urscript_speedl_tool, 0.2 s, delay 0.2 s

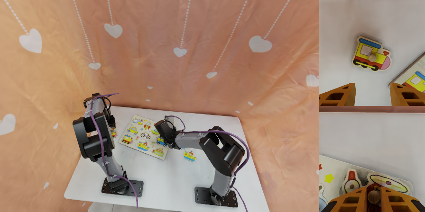R 74 773 448, 3 65 76, 100 1 -5, 11. L -276 735 416, 1 100 0, 95 -1 30, 33. Camera 811, 2 78 63, 100 -3 0

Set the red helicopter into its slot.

speedl(in_tool([-0.019, -0.013, 0.008, 0.00, 0.00, 0.00]), a=5) # right
rq_move(255) # right
speedl(in_tool([0.000, 0.000, 0.000, 0.00, 0.00, 0.00]), a=5) # left
rq_move(163) # left
